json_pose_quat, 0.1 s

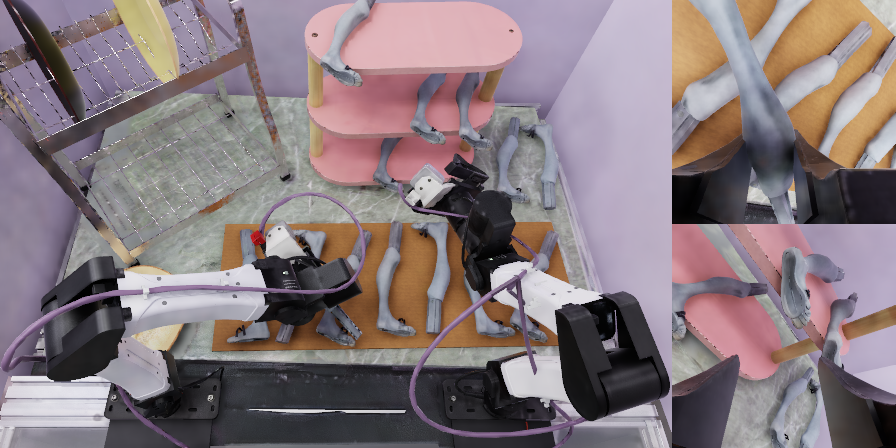R 388 -211 197, 94 34 -7, 26 -55 79, 65. L 186 27 100, 66 -5 -75, 42 -80 42, 31. Camera -184 19 944, 52 -2 -86, 0 -100 3
{"right": {"position": [0.388, -0.211, 0.197], "rotation": [0.190, 0.591, 0.432, 0.654], "gripper": 0.065}, "left": {"position": [0.186, 0.027, 0.100], "rotation": [0.132, 0.890, 0.286, 0.330], "gripper": 0.031}}

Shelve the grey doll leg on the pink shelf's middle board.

{"right": {"position": [0.364, -0.181, 0.179], "rotation": [0.140, 0.544, 0.504, 0.656], "gripper": 0.066}, "left": {"position": [0.194, 0.044, 0.129], "rotation": [0.108, 0.907, 0.174, 0.367], "gripper": 0.000}}
